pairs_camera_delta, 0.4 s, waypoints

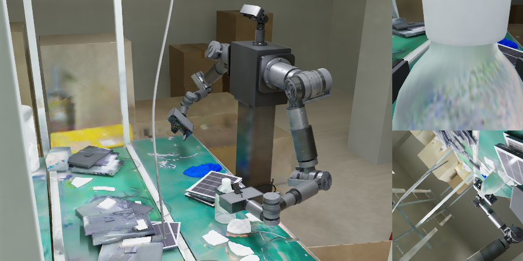R -88 12 2135, -6 49 -87, 68 66 33, 80. L 120 239 1704, -47 -23 85, 88 -17 44, 71. Camera 944, 0 -94 -34

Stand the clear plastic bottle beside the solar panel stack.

R: grip=+1 | L: position x=+0 y=-11 z=-4 grip=-41
